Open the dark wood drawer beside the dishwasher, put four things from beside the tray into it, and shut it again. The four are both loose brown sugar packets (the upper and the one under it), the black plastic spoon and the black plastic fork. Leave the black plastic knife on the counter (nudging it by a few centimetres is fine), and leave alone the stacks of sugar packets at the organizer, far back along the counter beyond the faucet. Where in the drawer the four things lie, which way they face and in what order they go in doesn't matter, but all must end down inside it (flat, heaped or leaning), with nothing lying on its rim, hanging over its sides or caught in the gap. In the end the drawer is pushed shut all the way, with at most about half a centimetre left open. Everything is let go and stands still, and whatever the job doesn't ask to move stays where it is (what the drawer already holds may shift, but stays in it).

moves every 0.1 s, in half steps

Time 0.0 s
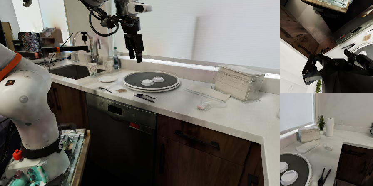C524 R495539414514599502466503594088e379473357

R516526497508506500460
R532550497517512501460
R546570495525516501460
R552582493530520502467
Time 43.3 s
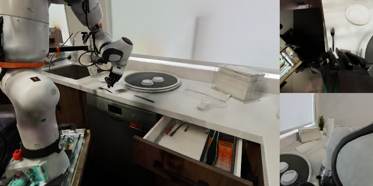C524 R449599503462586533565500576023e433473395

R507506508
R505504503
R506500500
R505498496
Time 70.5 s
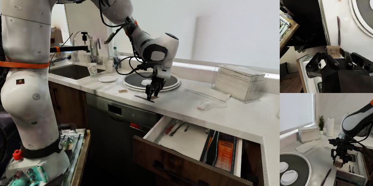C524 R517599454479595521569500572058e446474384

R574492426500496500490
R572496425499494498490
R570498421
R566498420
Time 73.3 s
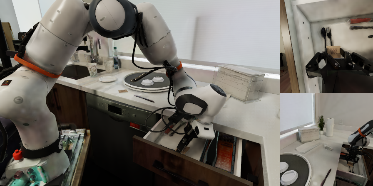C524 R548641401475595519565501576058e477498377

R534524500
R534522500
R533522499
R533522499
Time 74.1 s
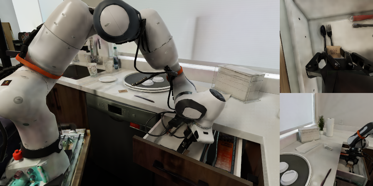C524 R549646401475595519565501576061e479501378

R531502499498500494520
R531502499498500494512
R525504499
R518504497
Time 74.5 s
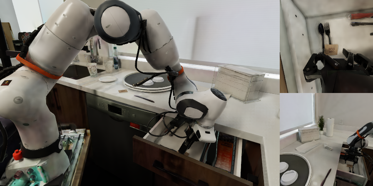C524 R552645401477595519565500576078e480501378

R510504497
R503502495
R501500496
R499498496
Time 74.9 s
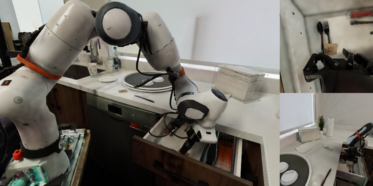C524 R553646401478596519565500576078e481502378

R499498496
R497498497
R497498497
R497498497
R497498497
R498498499
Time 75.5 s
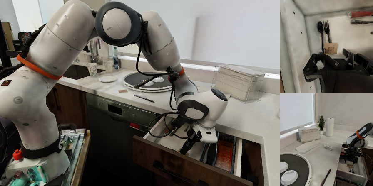C524 R553646401478596519564500577078e481502378

hold
hold
hold
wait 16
R498456501
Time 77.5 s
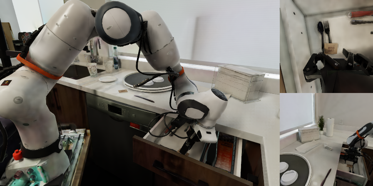C524 R553646401478596519565500576078e480501378

R498412501
R488374510500504500500
R477350515500510500500
R462348526498516499500
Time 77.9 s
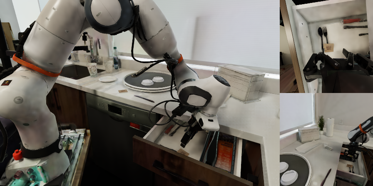C524 R553630403479596519567499574078e473493377

R449354532496522499500
R435368547493524498500
R427380555493524498500
R425410562493522498500
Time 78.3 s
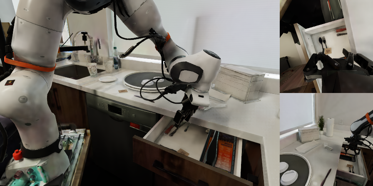C524 R546610411483597519575500566078e460481377

R425434562496518499500
R432452560496516499500
R439472562498512499500
R445484566497512497500
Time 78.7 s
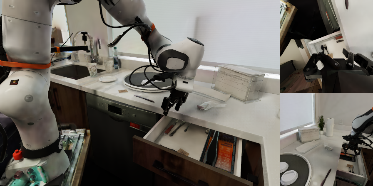C524 R535602420484597518580502560078e449474377

R448490572499510496500
R449496575498510494500
R450496577498508494500
R452496577500508494500
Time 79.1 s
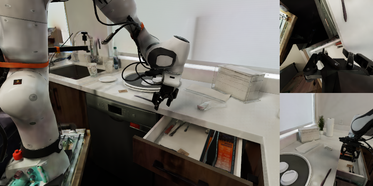C524 R527601430485597517582503557078e445473379

R452494579500508494500
R452494579500508494500
R452494579501508496500
R452494579501508496500
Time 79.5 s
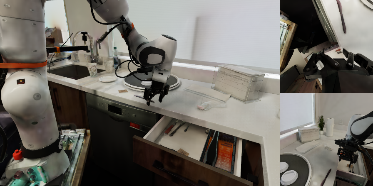C524 R517601443486598517584503554078e441471380

R452494579501510496500
R454494578500510494500
R453494581500508494500
R454494583501508496500
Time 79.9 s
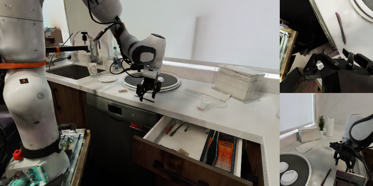C524 R509601453488598516586502551078e438471382

R454494583501508496500
R455494582501510496500
R454496585501510496500
R454496585501508496500
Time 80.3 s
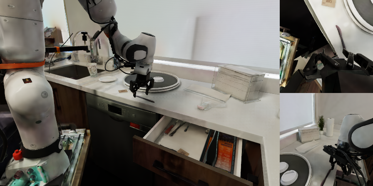C524 R500600464489598515588502548078e436471384

R455496586501508496500
R455498588501508498500
R458498592501508498500
R459500595501508498500
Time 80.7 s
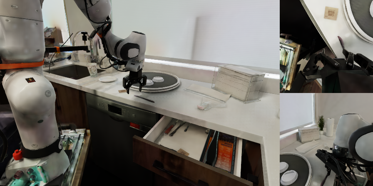C524 R490599474491599514589502545078e434471386

R461500601501510498500
R462504603502510499500
R463506607502510499500
R463506607502508499500
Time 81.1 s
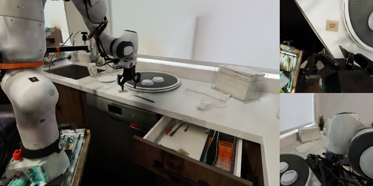C524 R480598486493599513591501541078e433472390

R464506604504508499500
R477508586504506501500
R483508576504506501500
R489508570
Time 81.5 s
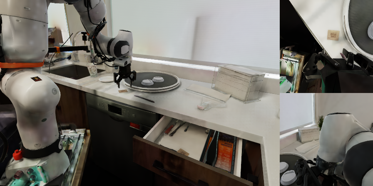C524 R474598495494599514592500538078e433473394

R491506567502504501500
R490506564
R490506559502504501500
R493508552
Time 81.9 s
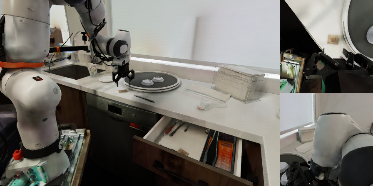C524 R472598500495599514593500537078e433474396

R493506548
R495506545
R495506545
R497506545501502502500
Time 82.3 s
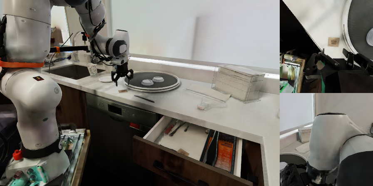C524 R470598502495599514593499536078e433475398

R499506540
R502508535
R505508530
R504506528
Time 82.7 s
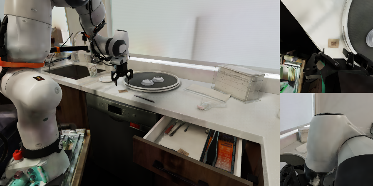C524 R469598504496599514593499536078e434475398

R504506526
R504506526
R502506522
R503506516
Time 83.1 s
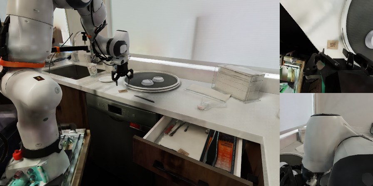C524 R470599506495599515593499536078e435476400

R501502510
hold
hold
R497496497
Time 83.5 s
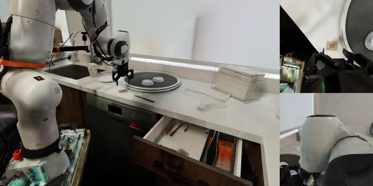C524 R470599508494599514593500536078e435477401

R498498494
R498498494
R498498494
R498498494
R498498494
R498498494
R498498494
R498498494
R498498494
R498498494
R499498496
hold
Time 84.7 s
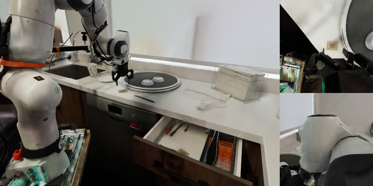C524 R470599507494599514593500536078e435477401

hold
hold
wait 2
R501522504500506500500
R502538506500508500500
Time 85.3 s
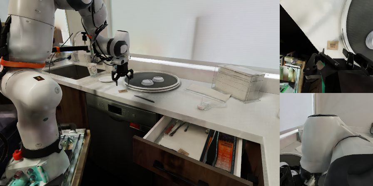C524 R469599506494599514594501535078e435477401

R500550508502510499500
R505552515504508499500
R505550517503506497500
R506544519
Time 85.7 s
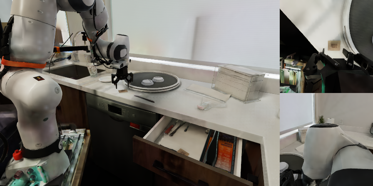C524 R469605506494599514595502531078e436478403

R506538519
R508534519
R510526518
R510526518
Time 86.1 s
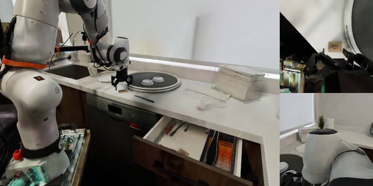C524 R468608506494599514595502530078e437479404

R510528518
R510528518
R511526517
R513522517
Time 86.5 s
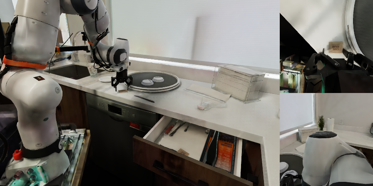C524 R468610507493599514595502530078e438480405

R513518517
R513514517
R511512517
R509512516
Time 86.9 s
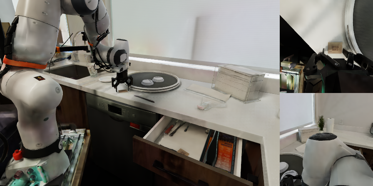C524 R469611507495599515595500530078e438481406

R506508513
R505504511
R504502507500500500460
R503498503500500500460
